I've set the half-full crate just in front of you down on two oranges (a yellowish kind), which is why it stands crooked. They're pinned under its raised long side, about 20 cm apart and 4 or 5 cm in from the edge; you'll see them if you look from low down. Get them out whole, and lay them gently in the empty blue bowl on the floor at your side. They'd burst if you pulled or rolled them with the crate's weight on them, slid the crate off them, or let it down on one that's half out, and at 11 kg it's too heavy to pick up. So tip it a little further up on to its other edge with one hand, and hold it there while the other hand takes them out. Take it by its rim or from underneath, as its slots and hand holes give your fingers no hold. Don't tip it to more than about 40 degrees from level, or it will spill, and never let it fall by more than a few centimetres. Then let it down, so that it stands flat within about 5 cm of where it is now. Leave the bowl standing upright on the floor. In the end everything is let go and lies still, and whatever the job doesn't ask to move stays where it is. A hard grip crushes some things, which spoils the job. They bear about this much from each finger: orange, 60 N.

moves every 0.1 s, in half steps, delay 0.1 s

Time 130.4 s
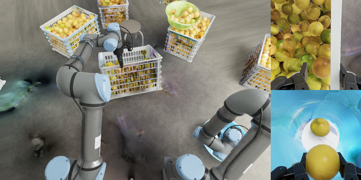C558 R664804330527595515549500413051 L477739456511598487522484404052

R498532500 L497496508
R498532498 L497496508
R498530498 L497496508
R500530500 L497496508
R500530500 L497496508
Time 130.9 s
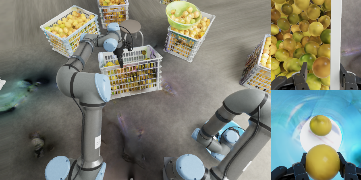C558 R664811330527595515549500413051 L477739456511598487522484404052

R500532500 L497496508
R498530498 L497496508
R498532500 L497496508
R498530498 L497496508
R500532500 L497496508
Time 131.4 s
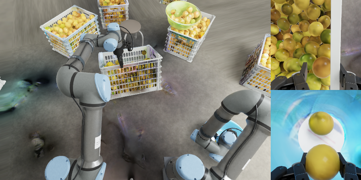C558 R664818330527595515549500413051 L477739456511598487522484404052

R500530500 L497496508
R500532500 L497496508
R498530498 L497496508
R498530498 L497496508
R498530498 L497496508
